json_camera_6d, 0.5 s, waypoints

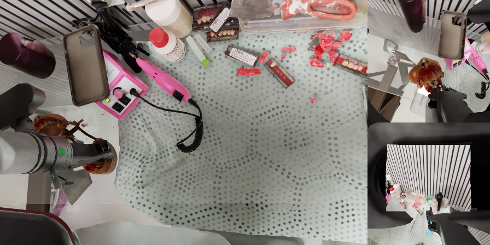R 374 -30 401, -6 -70 71, 89 -36 -27, 66. L -155 64 774, 32 10 94, 89 -37 -26, 14. Camera 727, -32 -10 -94
{"right": {"position": [0.374, -0.030, 0.401], "rotation": [-0.448, -0.616, -0.648, 0.892, -0.359, -0.275], "gripper": 0.066}, "left": {"position": [-0.155, 0.064, 0.774], "rotation": [-0.325, -0.922, 0.212, 0.891, -0.373, -0.258], "gripper": 0.014}}

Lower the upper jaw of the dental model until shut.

{"right": {"position": [0.374, -0.030, 0.401], "rotation": [-0.448, -0.616, -0.648, 0.892, -0.359, -0.275], "gripper": 0.066}, "left": {"position": [-0.153, 0.073, 0.746], "rotation": [-0.326, -0.921, 0.213, 0.892, -0.374, -0.254], "gripper": 0.020}}
